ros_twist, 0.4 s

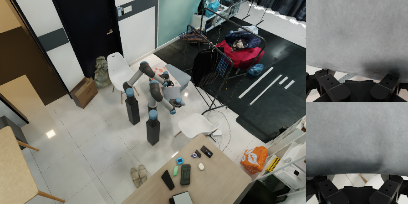R 399 -295 623, 15 20 -97, 82 -58 0, 85. L 640 52 559, -5 -51 -86, -86 46 -22, 85. Camera -817 -1176 2728, 39 45 -80, 75 -66 0

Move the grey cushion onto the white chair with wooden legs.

right_twist: {linear: {x: -0.006, y: -0.042, z: -0.002}, angular: {x: 0.00, y: 0.01, z: -0.02}}
right_gripper: {position: 0.085}
left_twist: {linear: {x: 0.001, y: -0.047, z: -0.003}, angular: {x: 0.01, y: 0.00, z: -0.03}}
left_gripper: {position: 0.085}
